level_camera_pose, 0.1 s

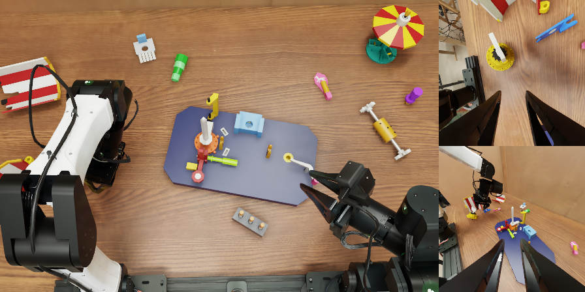R 159 633 155, -74 30 60, 63 2 77, 26. L -258 777 192, -31 88 -37, 11 42 90, 39. Camera 886, 0 94 33, 100 0 0
R540658289426530560563502577026 L436694298469588463511542590039

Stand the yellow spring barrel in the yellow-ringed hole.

L428696297471582450490549587040
